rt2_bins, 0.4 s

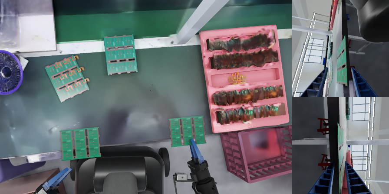R 148 -279 2, 95 27 -13, 13 1 99, 23. L 58 207 29, 69 -70 -18, -27 -2 -96, 49. Camera 293 6 862, 5 -11 -99, 0 -99 11

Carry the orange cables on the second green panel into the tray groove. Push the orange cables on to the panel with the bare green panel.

0 127 128 128 128 128 128 193 128 128 128 128 128 128 129
